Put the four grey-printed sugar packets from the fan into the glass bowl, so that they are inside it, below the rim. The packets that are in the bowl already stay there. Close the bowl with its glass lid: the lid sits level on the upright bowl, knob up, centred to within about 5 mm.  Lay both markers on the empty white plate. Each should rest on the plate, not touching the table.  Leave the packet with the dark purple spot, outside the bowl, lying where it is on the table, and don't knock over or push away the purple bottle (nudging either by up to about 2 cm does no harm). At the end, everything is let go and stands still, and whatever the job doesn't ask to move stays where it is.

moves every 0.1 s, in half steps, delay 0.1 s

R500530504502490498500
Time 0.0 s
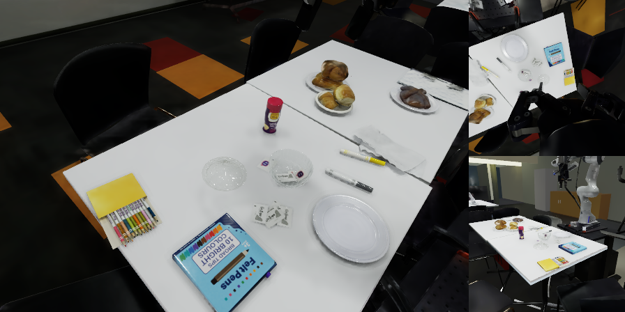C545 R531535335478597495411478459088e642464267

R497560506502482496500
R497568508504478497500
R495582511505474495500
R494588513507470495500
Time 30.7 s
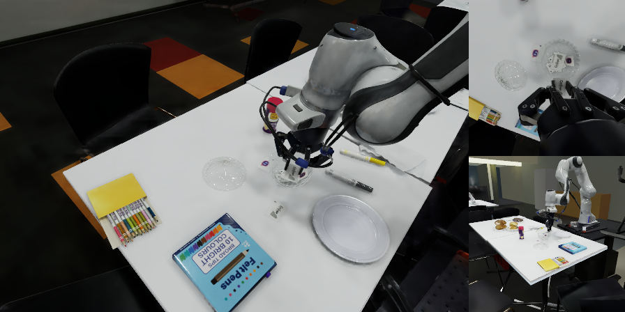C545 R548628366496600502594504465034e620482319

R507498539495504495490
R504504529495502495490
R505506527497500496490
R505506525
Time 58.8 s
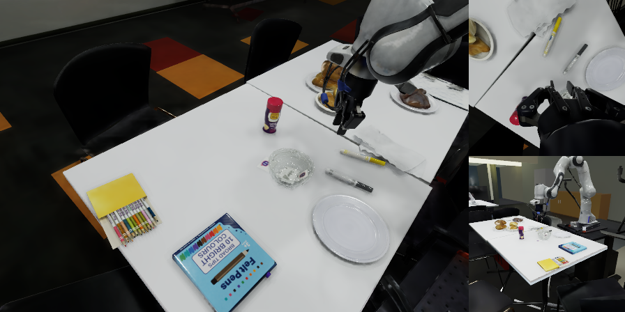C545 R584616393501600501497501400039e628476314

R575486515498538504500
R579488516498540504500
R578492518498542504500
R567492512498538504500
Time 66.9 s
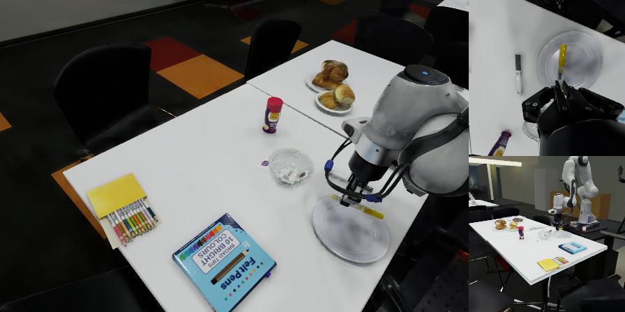C545 R579637344500600500454499411014e617475306

R496486469502508500490
R499494478502508500490
R500500480500508498490
R498504482500508498490
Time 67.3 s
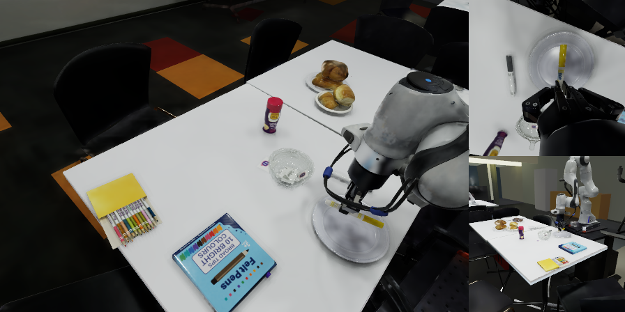C545 R577638340499600500453500412014e616475304

R498506484500508498490
R496510485500506500490
R498510486500506500490
R498512486500506500490
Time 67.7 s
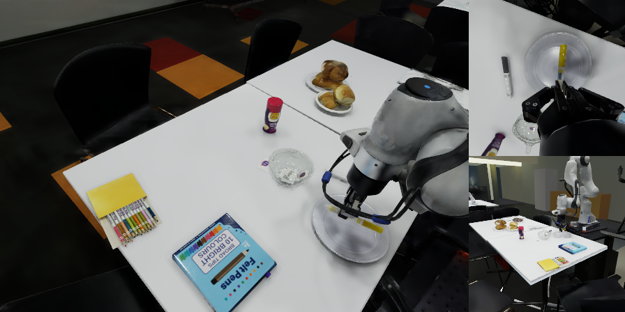C545 R576639337499600500453500412014e614475304

R499508490500506498490
R501502494500506498490
R500498496500506498490
R500494500500506500490
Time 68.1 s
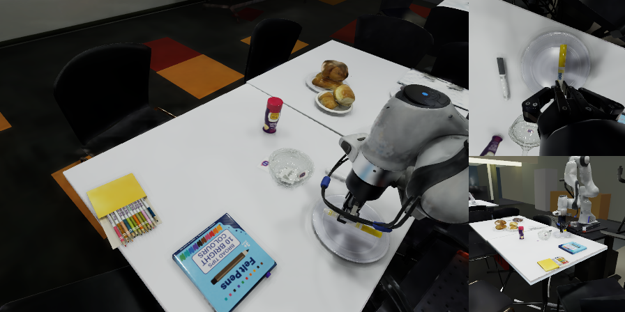C545 R576641336500600500453500412014e613476304

R502494502500506500490
R502494502500506500490
R502494500
R502494500
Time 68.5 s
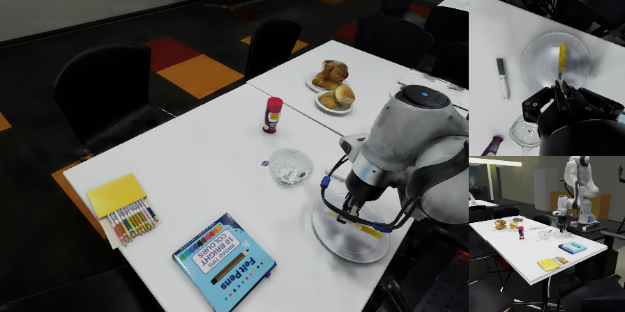C545 R576641336500600500451500413014e613476304

R502494502
R502494502
R502494502
R502494500
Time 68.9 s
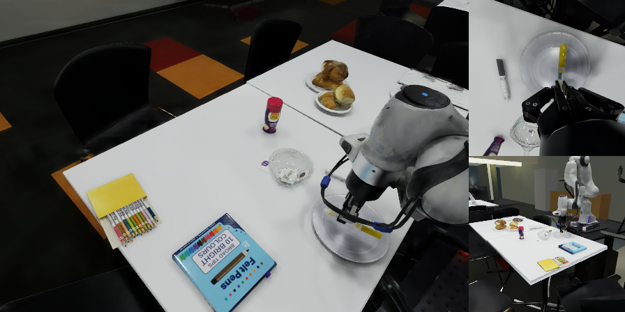C545 R576641336500600500450500413014e613476304

R502496500
R500496498
R500498496
R503500494
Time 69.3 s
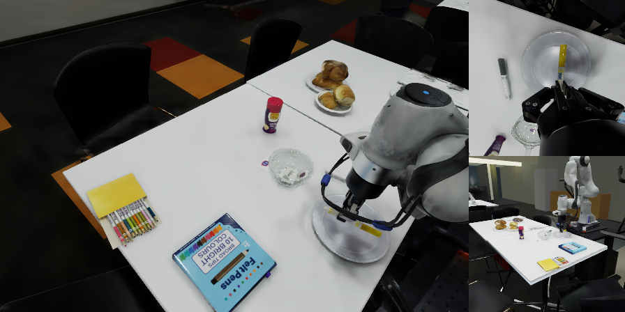C545 R576640337499600500450500413014e613476304

R503500494
R503500494
R502500496
hold
hold
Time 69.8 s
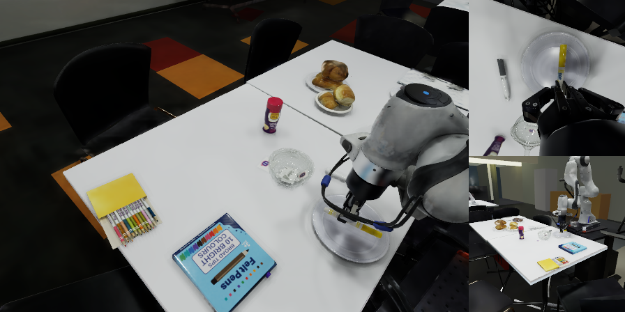C545 R576640336500600500450500413014e613476304

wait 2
R498514498
R498530498
R496538498
R496546498
R492544501
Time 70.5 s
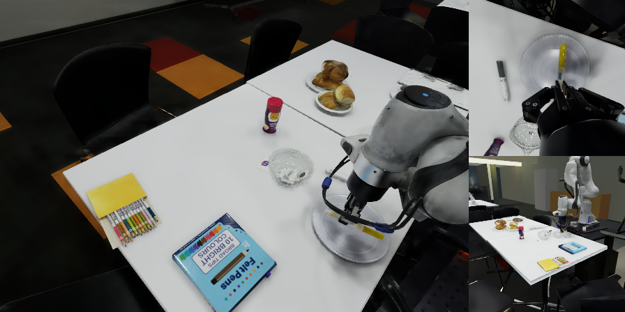C545 R577642335501600499451499413014e612477305

R489540507
R487532510
R486526514
R486522514504502502514
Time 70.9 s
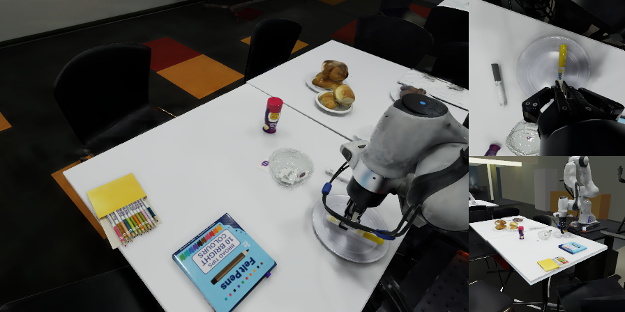C545 R578644334501600498451499413014e610479307

R486520514504502502511
R489518511504500500511
R491514507
R496510503
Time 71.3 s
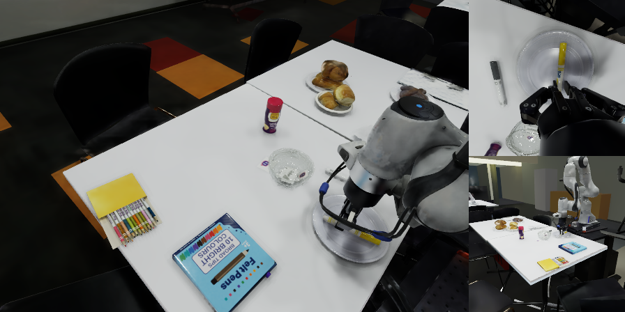C545 R576647335500600500450500413025e608480308

R498504500
hold
R502496500
R502494500
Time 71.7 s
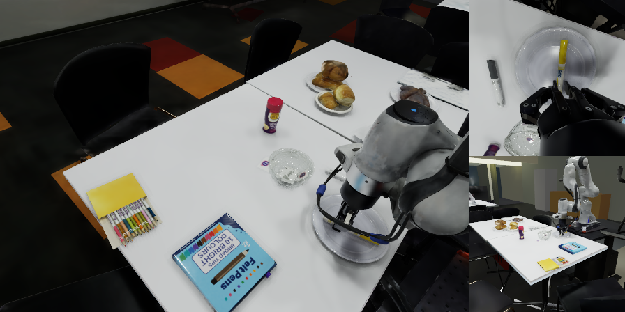C545 R576648336500600500450500413025e607481308

R502494500
R500494500
R503458504
R507422511
R522418535500500500514
R539426555498500500514
R556444569498498498512
